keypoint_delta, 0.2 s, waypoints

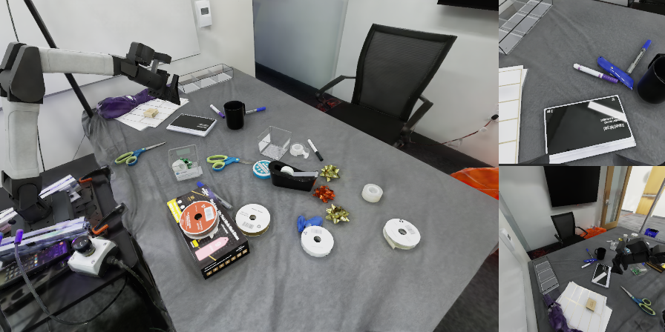R -338 454 902, 40 66 64, 85 1 -53, 74. Camera 608, -4 67 74, 100 5 0

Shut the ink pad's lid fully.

R501501501500501500500501500
